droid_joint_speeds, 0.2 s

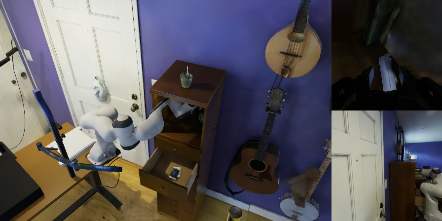R joints 69 -75 -90 -107 -39 124 -135, 346 555 -328, -46 55 -70, 41 83 38, 46. Camera 1179 -681 856, -50 59 -64, 77 64 -1

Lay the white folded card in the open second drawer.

[0.07, 0.01, -0.05, 0.04, -0.02, 0.00, 0.01, 0.46]
